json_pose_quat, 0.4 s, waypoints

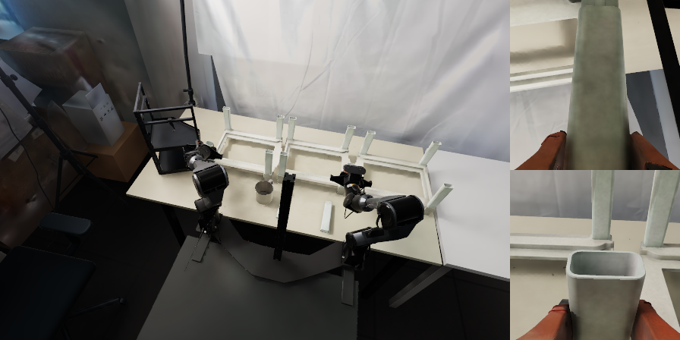R 299 -241 166, 96 3 -29, 3 -100 0, 35. L 272 390 176, 84 9 -53, 1 98 18, 35. Camera -542 -38 1048, 64 17 -75, 25 -97 0
{"right": {"position": [0.299, -0.241, 0.166], "rotation": [0.008, -0.804, -0.014, -0.594], "gripper": 0.035}, "left": {"position": [0.272, 0.390, 0.176], "rotation": [0.479, 0.044, 0.874, 0.076], "gripper": 0.035}}

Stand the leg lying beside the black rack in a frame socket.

{"right": {"position": [0.300, -0.246, 0.167], "rotation": [-0.001, -0.799, -0.011, -0.602], "gripper": 0.059}, "left": {"position": [0.258, 0.383, 0.167], "rotation": [0.485, 0.049, 0.869, 0.081], "gripper": 0.000}}
